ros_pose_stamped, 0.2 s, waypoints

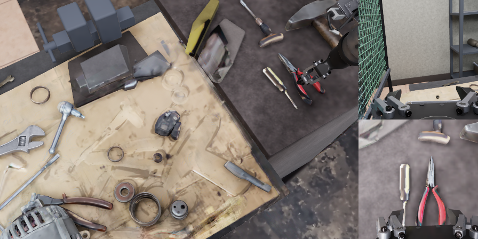R 328 -548 65, 26 -3 -96, -9 -100 1, 71. L 421 320 250, 93 -27 -24, -28 -96 -2, 90. Camera 170 -22 846, 31 -24 -92, -61 -79 0
right_pose: {position: {x: 0.3285, y: -0.5483, z: 0.0649}, orientation: {x: 0.990, y: -0.043, z: 0.133, w: 0.011}}
right_gripper: {position: 0.0710}
left_pose: {position: {x: 0.4209, y: 0.3197, z: 0.2500}, orientation: {x: 0.780, y: -0.119, z: 0.610, w: 0.077}}
left_gripper: {position: 0.0898}

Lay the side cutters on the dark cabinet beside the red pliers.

right_pose: {position: {x: 0.3347, y: -0.4264, z: 0.0849}, orientation: {x: 0.984, y: 0.056, z: 0.167, w: -0.008}}
right_gripper: {position: 0.0316}
